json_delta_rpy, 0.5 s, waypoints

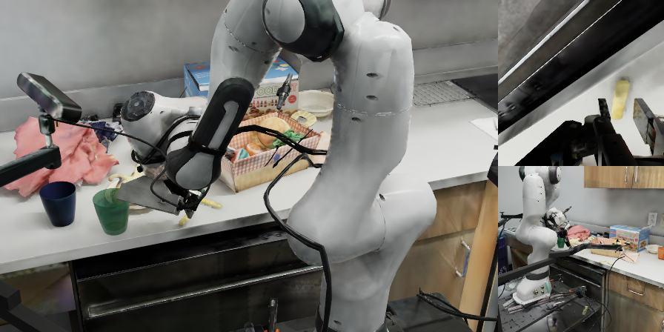R 430 216 235, 32 -26 -91, 62 78 0, 28. Camera -766 389 1016, 84 -23 -49, -26 -97 0

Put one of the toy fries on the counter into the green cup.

{"arm": {"position": {"x": 5.1, "y": 2.0, "z": -19.0}, "rotation": {"roll": 0.4, "pitch": 0.5, "yaw": -0.2}}}
